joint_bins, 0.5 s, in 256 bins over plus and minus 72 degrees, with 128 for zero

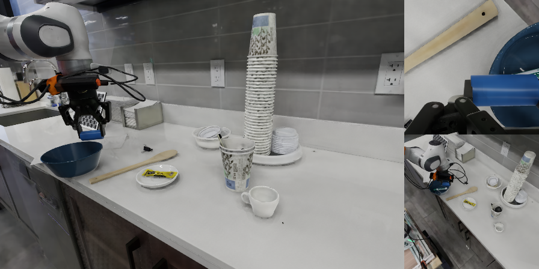R joints 14 -9 -1 -141 -1 133 -30, 452 99 126, 1 1 -100, -69 72 0, 61. Camera 143 -568 332, 75 58 -33, 60 -80 -5

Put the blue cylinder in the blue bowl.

135 130 134 131 129 127 126 61
